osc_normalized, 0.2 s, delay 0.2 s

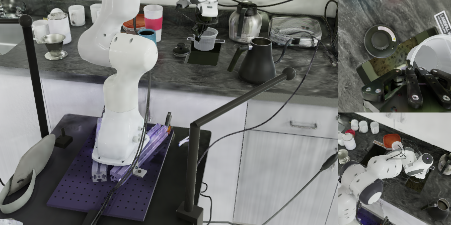R 601 -167 71, 21 18 -96, 88 -46 11, 5. Camera -1092 -395 807, 81 17 -56, 21 -98 0

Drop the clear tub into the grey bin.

[0.000, 0.001, -0.032, 0.000, 0.000, 0.000, 1.00]
